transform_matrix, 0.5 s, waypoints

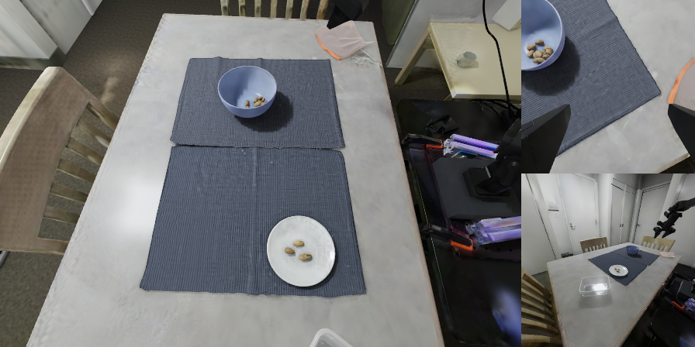R 343 -306 212, 35 -18 -92, -45 -89 0, 84. Camera 478 250 527, 3 -44 -90, -100 -7 0
matrix: 0.818 -0.455 0.352 0.343 -0.416 -0.891 -0.183 -0.306 0.397 0.003 -0.918 0.212; gripper: 0.084

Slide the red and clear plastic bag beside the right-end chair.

done
